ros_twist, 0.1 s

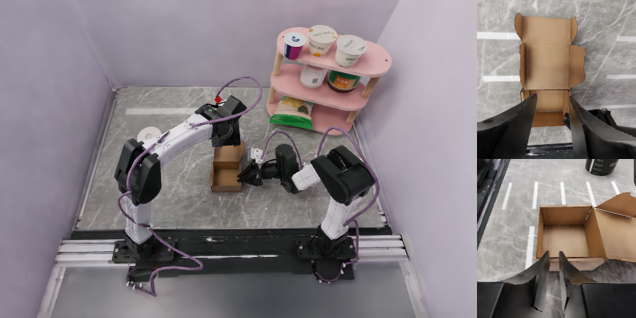R 247 -19 76, 3 98 -20, 100 -3 2, 16. L 352 26 150, 49 -9 -87, 2 -99 11, 47. Camera -187 17 949, 51 -3 -86, -2 -100 3

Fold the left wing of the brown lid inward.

right_twist: {linear: {x: 0.000, y: 0.000, z: 0.000}, angular: {x: 0.00, y: 0.00, z: 0.00}}
right_gripper: {position: 0.016}
left_twist: {linear: {x: 0.079, y: -0.093, z: -0.024}, angular: {x: -0.13, y: 0.14, z: -0.02}}
left_gripper: {position: 0.052}
